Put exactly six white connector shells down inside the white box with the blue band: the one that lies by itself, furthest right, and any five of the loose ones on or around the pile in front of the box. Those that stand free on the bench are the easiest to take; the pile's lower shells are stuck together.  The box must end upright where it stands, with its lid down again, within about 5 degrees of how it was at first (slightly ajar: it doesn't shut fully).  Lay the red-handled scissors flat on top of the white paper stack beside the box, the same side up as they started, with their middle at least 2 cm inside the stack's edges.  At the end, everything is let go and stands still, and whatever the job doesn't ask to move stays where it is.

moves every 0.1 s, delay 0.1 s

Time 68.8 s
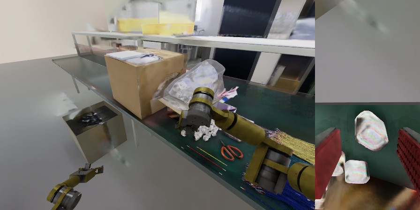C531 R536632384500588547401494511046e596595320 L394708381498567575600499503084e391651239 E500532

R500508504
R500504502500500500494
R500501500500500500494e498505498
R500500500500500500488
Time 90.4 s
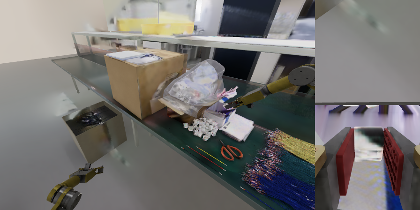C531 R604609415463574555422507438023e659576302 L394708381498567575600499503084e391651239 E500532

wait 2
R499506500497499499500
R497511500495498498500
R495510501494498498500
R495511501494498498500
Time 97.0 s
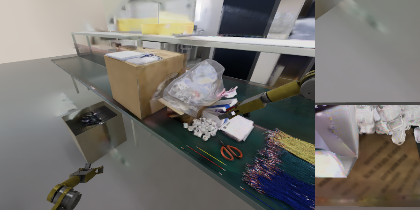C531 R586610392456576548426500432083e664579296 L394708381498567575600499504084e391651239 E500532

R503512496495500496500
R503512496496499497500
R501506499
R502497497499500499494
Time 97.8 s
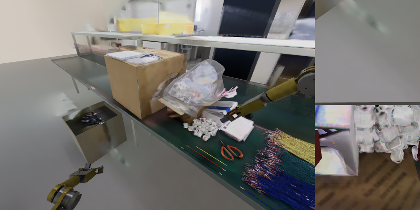C531 R589612389460581543427500432071e664577297 L394708381498567575600499503084e391651239 E500532

R502492497500500500495
R503493497
R505491495499500499500
R503494497e502491499
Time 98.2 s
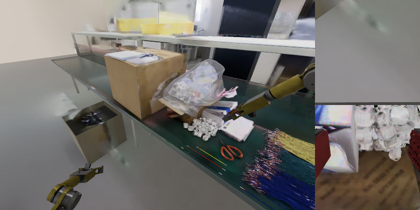C531 R591609387461581543427500432062e664574297 L394708381498567575600499503084e391651239 E500532

R503492498
R506490495
R503493497
R501498500
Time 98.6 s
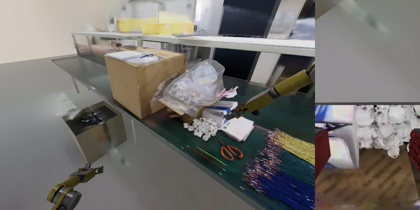C531 R592605386461582542427500432062e665571296 L394708381498567575600499503084e391651239 E500532

hold
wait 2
R498502498498501500500e497500503
R495510491493503499500e492504509
R491518484489506499500e485509515
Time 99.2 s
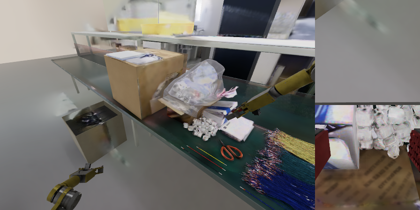C531 R592606385462583540426498433062e664571298 L394708381498567575600499503084e391651239 E500532

R488523478486509498500e480513519
R488525472483511496500e473514523
R488524468482513495500e468515525
R491522465482515493500e465516524
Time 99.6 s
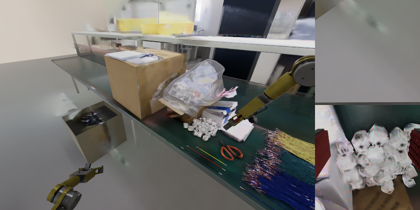C531 R588617372474594522414488451062e652577307 L394708381498567575600499503084e391651239 E500532

R494518465483516491500e462515523
R496512468486515490500e462514520
R497507472489513490500e465512516
R498504477492511491500e470510512
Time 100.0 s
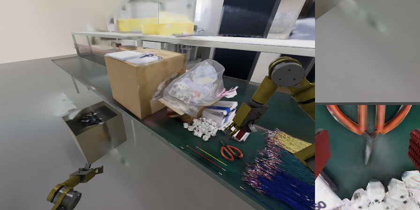C531 R588623359491599506404493473062e639582314 L394708381498567575600499503084e391651239 E500532

R499501484495509493500e477507508
R499500491497505496500e486504505
R499500497e495502502
hold
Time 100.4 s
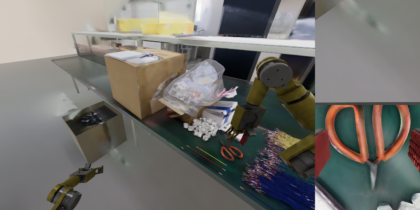C531 R588623353500600500401500485062e630585318 L394708381498567575600499503084e391651239 E500532

hold
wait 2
R499506501500497500494
R499512502500494500494
R500513502500494500488
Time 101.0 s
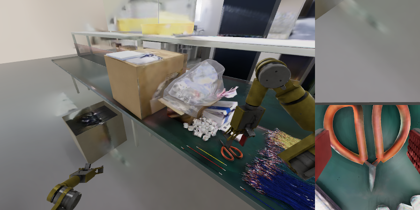C531 R588625353500600499402500482058e630586317 L394708381498567575600499503084e391651239 E500532

R500513502500494500488
R500513502500494500488
R500513502500493500495
R500513501500496500500
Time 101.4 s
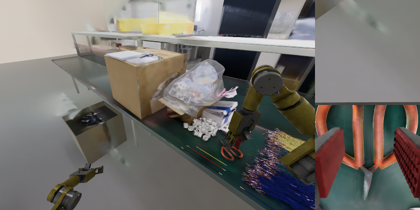C531 R587631354500600500404500472040e631589316 L394708381498567575600499503084e391651239 E500532

R500513500
R500511500
R500509500
R501506500
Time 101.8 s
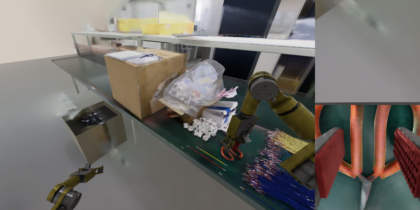C531 R587635354500600500404500470040e632592315 L394708381498567575600499503084e391651239 E500532

R501504500
hold
hold
R500500500500500500494
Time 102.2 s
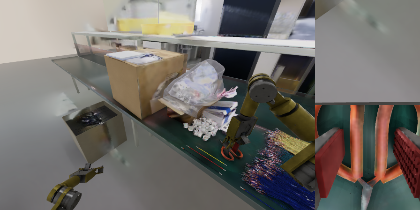C531 R588637354500600500404500470040e633593315 L394708381498567575600499503084e391651239 E500532

R500500500500500500494
R500500500500500500488
R500500500500500500490
R500500500500500500493
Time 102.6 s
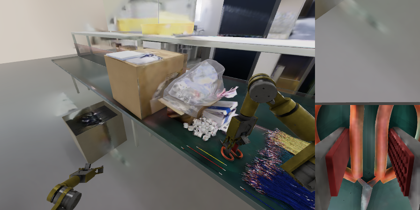C531 R588637354500600500404500470030e633593315 L394708381498567575600499503084e391651239 E500532

R500500499500500500494
R500500500500500500494
R500500500500500500494
R499495501500501500504
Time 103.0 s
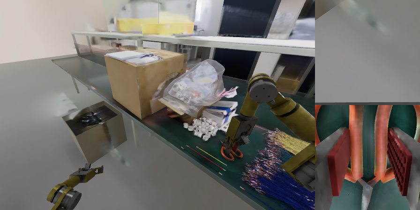C531 R587637354500600500405500470029e633592315 L394708381498567575600499503084e391651239 E500532

R497490503
R497488502500508500500
R499488501500516500500
R499488501500517500500
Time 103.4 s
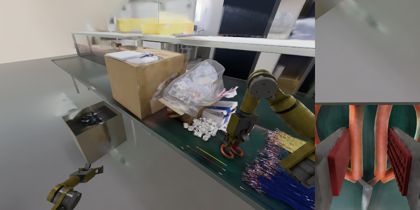C531 R587633355500600500402500480029e631590316 L394708381498567575600499503084e391651239 E500532

R499487501500516500500
R499486501500516500500
R499486500501516500500
R499487500501516500500
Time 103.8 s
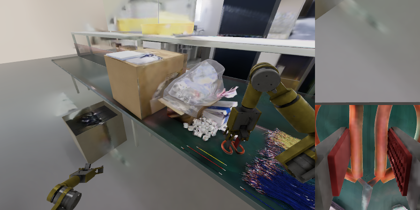C531 R587627355501600499400501506029e628588318 L394708381498567575600499503084e391651239 E500532

R499487500500517501500
R499492501500509501500e503491501
Re505493500
hold
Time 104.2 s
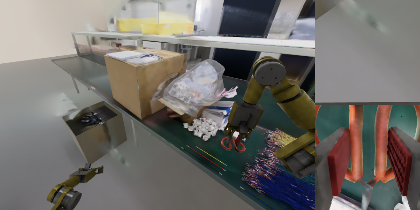C531 R587623355500600500403500524029e628585318 L394708381498567575600499503084e391651239 E500532

hold
hold
R501500505e500499500
R506498518501501501500e499496501
R514496534502503503500e499494501
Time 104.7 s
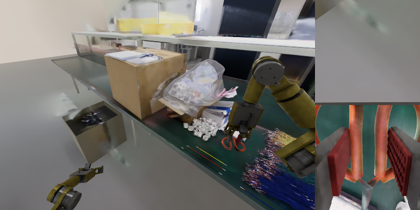C531 R588623357500600500403500524029e628584319 L394708381498567575600499503084e391651239 E500532

R523496544503503504500e499492502
R533498547503503503500e498490502
R540501544502503501500e498488502
R543504536e497488502
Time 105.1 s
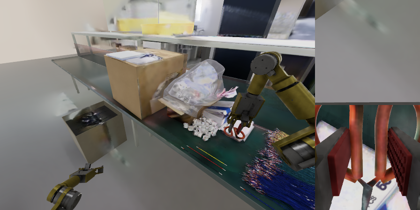C531 R599622376495600504404494527029e627581319 L394708381498567575600499503084e391651239 E500532

R540507526e497490502
R532509516499500499500e498493501
R519506507e499495501
R507502503e500498500
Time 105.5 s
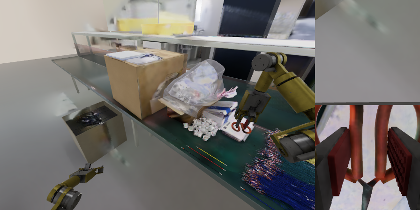C531 R614625386496600504404495527029e626577320 L394708381498567575600499503084e391651239 E500532

hold
hold
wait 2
R498504502
R497508503500499500500
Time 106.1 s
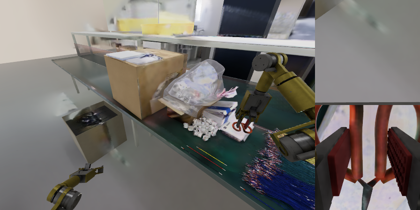C531 R615626387496600504404495527029e626577320 L394708381498567575600499503084e391651239 E500532

R497509503
R497508503
R498506502
R498505501
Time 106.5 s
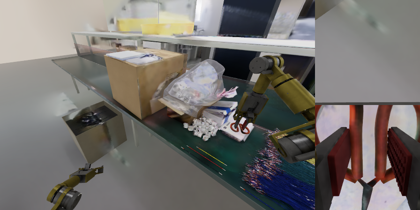C531 R613629389496600504404495526029e625578320 L394708381498567575600499503084e391651239 E500532

R499503501500499501514
R500501500500499501512
R500500500500500500509
hold
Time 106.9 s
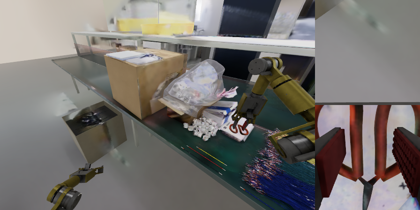C531 R613630389495600504403494525039e625578320 L394708381498567575600499503084e391651239 E500532

hold
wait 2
R500495500
R500489500
R500487501500500500540
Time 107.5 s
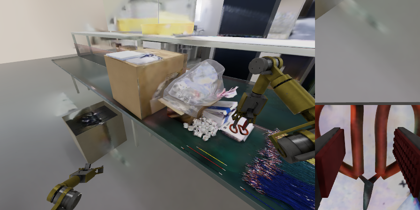C531 R613629389495600504403494526039e625577320 L394708381498567575600499503084e391651239 E500532

R500487500500500500540
R500486500500500500533
R499487501500500500514
R499493501
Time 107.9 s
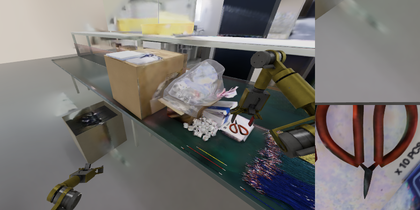C531 R613623389495600504404494526080e624573321 L394708381498567575600499503084e391651239 E500532

R500498500
hold
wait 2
R500498499e502501499
R500492496502498502500e507504498
